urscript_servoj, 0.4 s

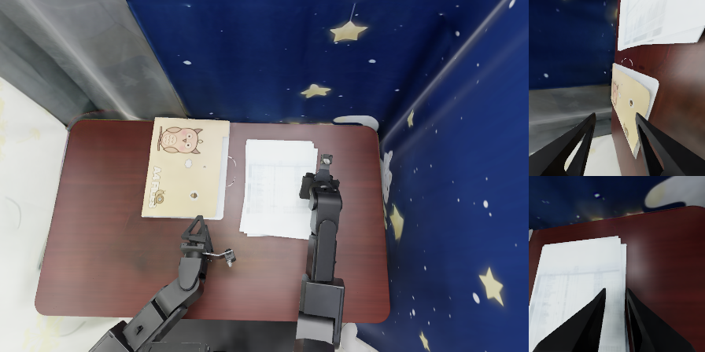R joints -15 8 -4 -90 -15 -1 65, 506 -258 51, 64 8 -76, -4 -99 -14, 31. L joints -6 -13 -40 114 -70 -19 -44, 350 55 85, 96 -5 -28, -28 -7 -96, 58. Camera 211 -120 1078, 27 1 -96, 3 -100 0
servoj([-0.2571, 0.1428, -0.0623, -1.5667, -0.2670, -0.0105, 1.1417]) # right
rq_move(177) # right
servoj([-0.1130, -0.2190, -0.7028, 1.9829, -1.2179, -0.3357, -0.7683]) # left
rq_move(108) # left

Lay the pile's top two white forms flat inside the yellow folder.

servoj([-0.2571, 0.1438, -0.0628, -1.5667, -0.2670, -0.0104, 1.1417]) # right
rq_move(178) # right
servoj([-0.0857, -0.2231, -0.7533, 1.9076, -1.2772, -0.3155, -0.7652]) # left
